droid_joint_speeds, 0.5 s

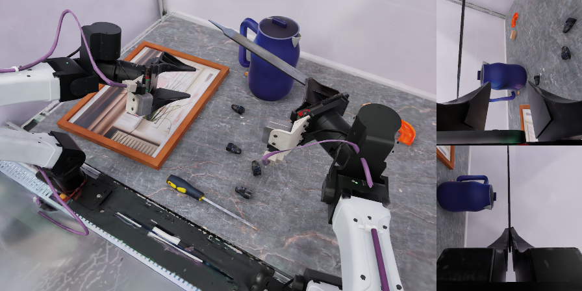R joints 13 52 30 22 -44 -89, 293 -136 293, 53 85 1, 0 -1 100, 4. L joints -18 49 29 3 47 81, 256 116 219, 39 -90 -20, -42 2 -91, 57. Camera -205 -227 716, 54 31 -78, 50 -87 0

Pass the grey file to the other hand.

[-0.02, 0.32, 0.03, 0.30, -0.31, 0.01, 1.00, 0.07, 0.03, -0.07, 0.35, 0.11, 0.14, 0.31]
